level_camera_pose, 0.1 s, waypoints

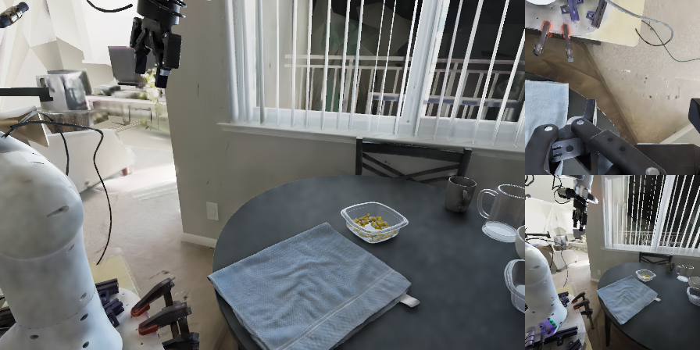R -228 92 659, -28 96 2, -67 -21 71, 83. Camera 594, 0 41 91, 100 0 0
R443523415472596502433479571083

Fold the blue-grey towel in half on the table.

R450531417472596502433479571052
